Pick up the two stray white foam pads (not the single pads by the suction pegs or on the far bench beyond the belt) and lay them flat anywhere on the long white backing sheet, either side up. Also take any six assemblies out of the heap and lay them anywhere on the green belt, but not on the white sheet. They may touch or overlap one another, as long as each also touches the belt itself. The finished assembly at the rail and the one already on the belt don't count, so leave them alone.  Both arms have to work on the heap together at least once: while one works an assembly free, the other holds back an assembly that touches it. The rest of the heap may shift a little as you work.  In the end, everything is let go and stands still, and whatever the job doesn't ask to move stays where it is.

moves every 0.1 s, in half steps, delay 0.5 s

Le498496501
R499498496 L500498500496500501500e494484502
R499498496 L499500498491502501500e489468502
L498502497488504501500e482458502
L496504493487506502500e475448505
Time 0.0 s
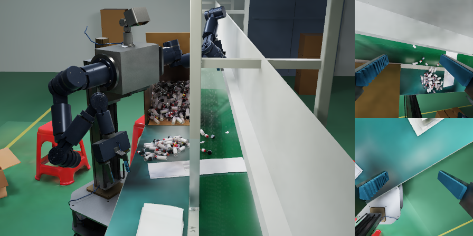C520 R442685588523596485445500416092e382664591 L562621786524595482511479403092e540581742

L493508490487508502500e468440507
L491510487485510503500e462436508
L486512483486514505500e458432514
L483516478489518505500e451432516
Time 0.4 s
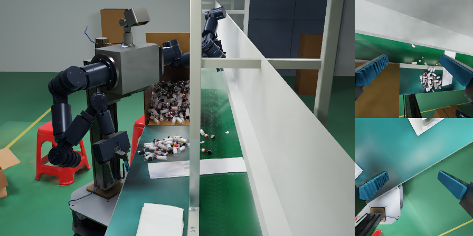C520 R442685588523596485445500416092e382664591 L561622786523595476510474404092e537576743

L479518476493522504500e446434517
L477516477495524503500e444436521
L477516477498526504500e444442524
L475516478503530501500e442448522
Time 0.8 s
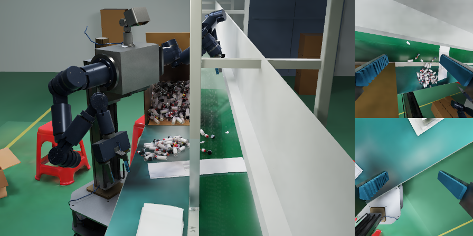C520 R442685588523596485445500416092e382664591 L559625784517592465504464407092e530563745

L474516483506530498500e440454521
L478514488508530497500e445460522
L482510491509528496500e449468520
L485508496509526496500e453474517
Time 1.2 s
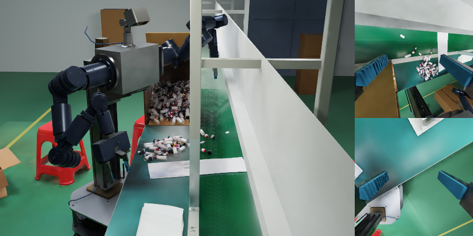C520 R442685588523596485445500416092e382664591 L553630779506591460489461409092e519550749

L490506499508524494500e461478517
L494504502508518494500e466484513
L497502499507514496500e474490508
L500500500502508496500e484494506
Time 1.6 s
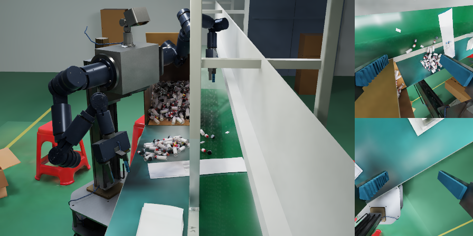C520 R442685588523596485445500416092e382664591 L548634776498594465468466412092e507541753

Le493496504
L502496499
L502496499
L503496498
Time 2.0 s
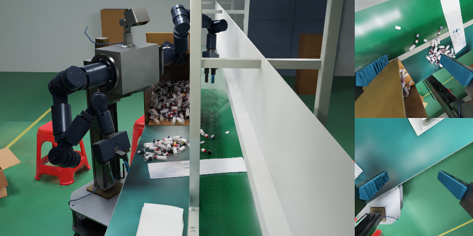C520 R442685588523596485445500416092e382664591 L545636776496596472454473415092e500538755

L504496499
hold
hold
L501504502503498501500e501502497
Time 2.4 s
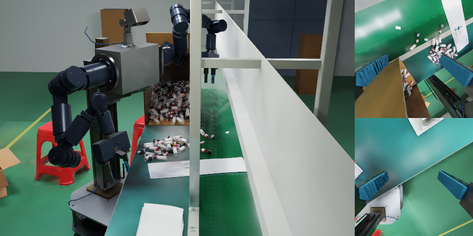C520 R442685588523596485445500416092e382664591 L545636776497596472453474416092e499537755

L501520509508494504500e508502497
L502540518516490509500e518502498
L505558525522488512500e525504498
L504570531527486511500e531506496
L503578534530486509500e534508494
L503582534532488505500e538510492
L503582529530490502500e539514490
L504580524528490498500e542516491
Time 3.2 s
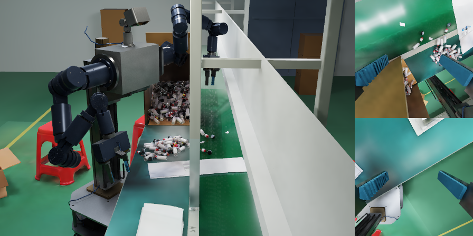C520 R442685588523596485445500416092e382664591 L546644779493598482461481410092e502538755

L503576515524492496500e541518489
L501570504517496493500e538520489
L497566495512498492500e534520489
L494556487506500494500e529518490
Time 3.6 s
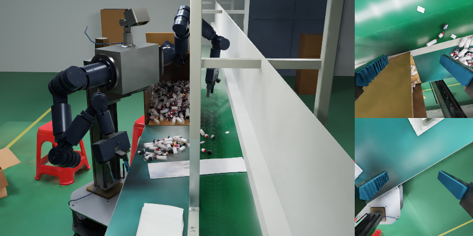C520 R442685588523596485445500416092e382664591 L547661787490599505472502404092e510540753

L495544486504500495500e523516492
L495532486502500496500e517512493
L498518489e509506496
L498506497e504502499
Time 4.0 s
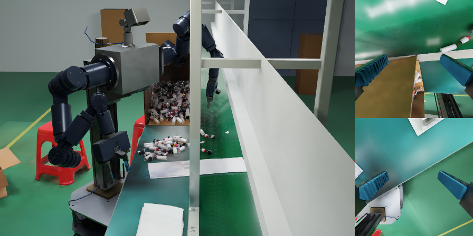C520 R442685588523596485445500416092e382664591 L547677788494598518477517404092e518544751

hold
hold
hold
hold
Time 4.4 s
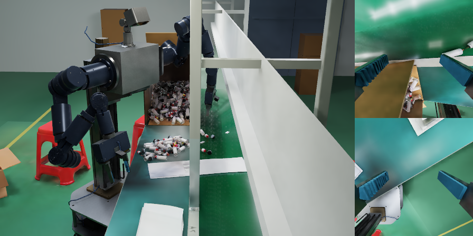C520 R442685588523596485445500416092e382664591 L546684786497598520478519404092e522547750

L507504493498498497500e502502499
L519514475494496492500e505506497
L536524454490494485500e510512493
L556532436485490478500e515518490
L568536423481486472500e518526488
L575538418480482467500e522530485
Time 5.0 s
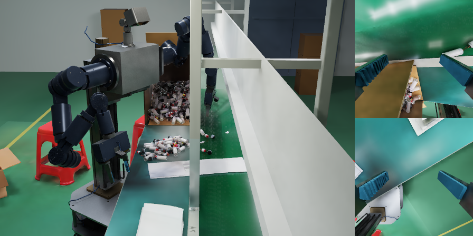C520 R442685588523596485445500416092e382664591 L547685785498598520479519404092e523547749

L580534422482476466500e523534484
L581530431484474465500e522538483
L575524447487468463500e523542484
L564520466493464464500e523542484
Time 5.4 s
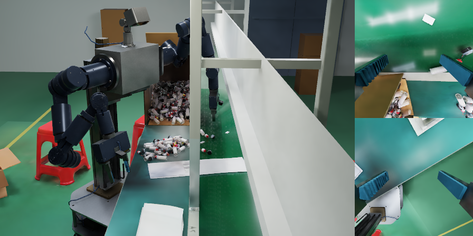C520 R442685588523596485445500416092e382664591 L556690774510599511486512402092e525550748

L551516490498458468500e522544485
L528516510502458474500e519544485
L510514525506458477500e517544486
L491512537511460481500e517544489
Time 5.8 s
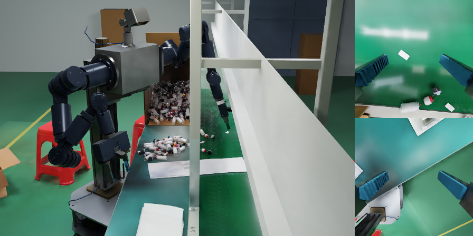C520 R442685588523596485445500416092e382664591 L574697758535594502506500400092e529558745

L476510543513464487500e513538491
L467508541513468491500e510534493
L465506538514472495500e508528494
L469504528511480498500e505520497
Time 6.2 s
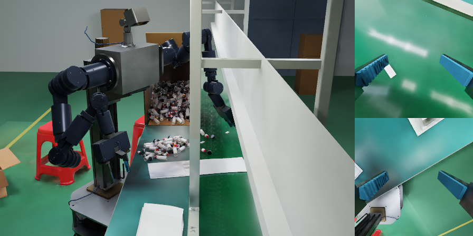C520 R442685588523596485445500416092e382664591 L584700757555581518539494408092e534568741

L481502515506490498500e503510498
L494500506e500504500
hold
hold
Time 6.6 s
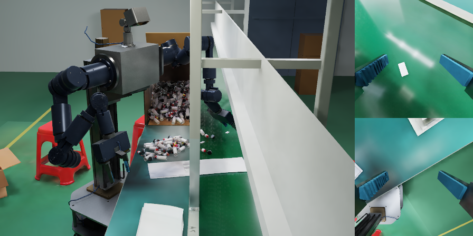C520 R442685588523596485445500416092e382664591 L578702766554574540560499420092e536575739

hold
hold
L499506503500500500460
L502510503500500500460
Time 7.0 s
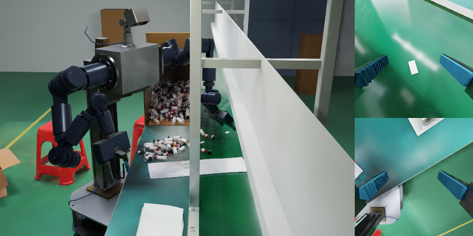C520 R442685588523596485445500416092e382664591 L575702768553573544564500423092e537577739

L503512505500500500460e536514521
L503512505500500500463e545516528
L503512505498500501479
L504512507500500500494
L501508502
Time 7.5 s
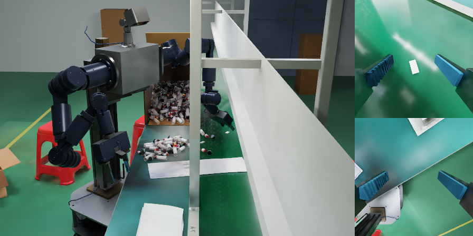C520 R442685588523596485445500416092e382664591 L575703768553573544564501423065e538578739

L499504498e524510518
L499502498e529508522
L496504498
L496504498
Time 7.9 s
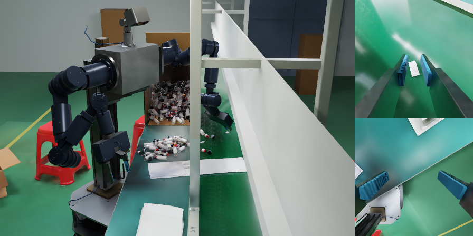C520 R442685588523596485445500416092e382664591 L576706769553573544564500423021e544581743

hold
L499502498e516506513
L498504497e519508514
L497504499
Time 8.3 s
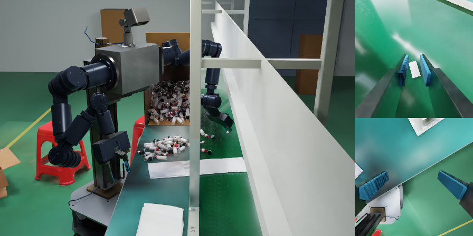C520 R442685588523596485445500416092e382664591 L576706769553573544564501423021e547583745

L497504499
L498502497
L498502497
L499504498e511506509
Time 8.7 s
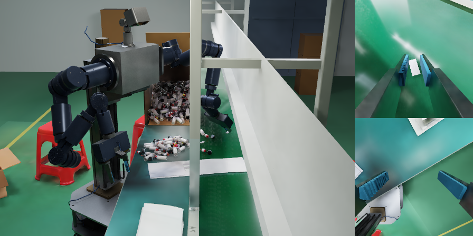C520 R442685588523596485445500416092e382664591 L575707769553572544563501423021e548584745

L498504497e512508511
L496504498
L500500500
hold
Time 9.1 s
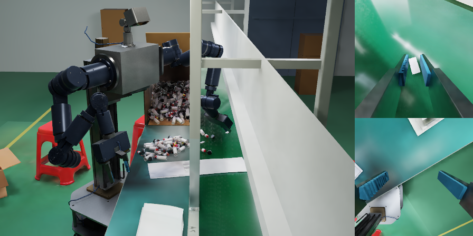C520 R442685588523596485445500416092e382664591 L575708768553572544564500423021e549585746

hold
hold
hold
L499502498500500500487
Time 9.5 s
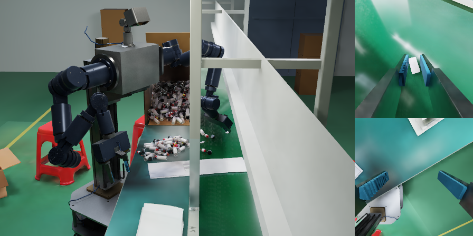C520 R442685588523596485445500416092e382664591 L575708768553572544564500423020e550586747

L499502498500500500487
hold
hold
hold
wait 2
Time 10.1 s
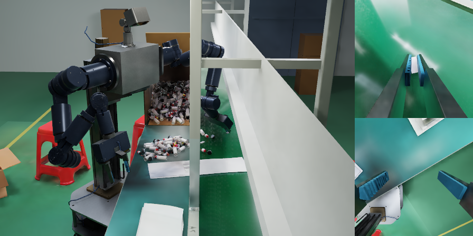C520 R442685588523596485445500416092e382664591 L576708767554572544564499423010e550586747

hold
L497478492
L493452483
L493440461
L491438443
L489438440
L489438440
L491442443
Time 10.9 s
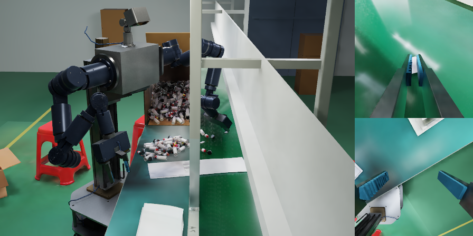C520 R442685588523596485445500416092e382664591 L574704766553573544564501423008e549583747

L491448451e495480503
L494472473e503494505
L498494494
hold
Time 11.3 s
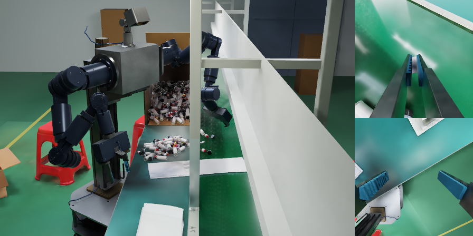C520 R442685588523596485445500416092e382664591 L571690754553573544564501423008e546574747

hold
L504504488500506500500e499502498
L515518454497524502500e494508492
L521532409493544504500e489514483
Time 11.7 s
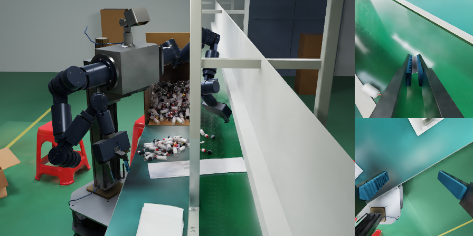C520 R442685588523596485445500416092e382664591 L570684747553573544564500423008e544570747

L520540368493562504500e484522477
L509544337493578504500e481528472
L490542316495588503500e477530470
L465536309498592501500e474532469
L443530314499592496500e473534470
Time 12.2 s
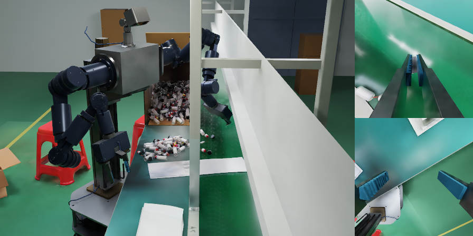C520 R442685588523596485445500416092e382664591 L572686740557574536553500415008e544571746

L427522337500586493500e475532473
L422516367500574493500e479526480
L434510405500554493500e483520485
L457506447499532496500e489512491
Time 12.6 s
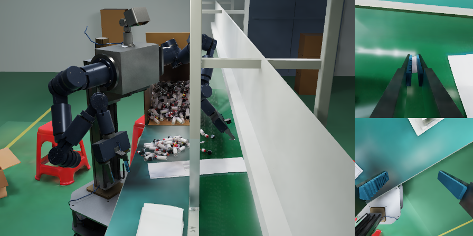C520 R442685588523596485445500416092e382664591 L573695703564576495494498400008e540577740

L485502481500512500500e496502498
L498500497
hold
hold
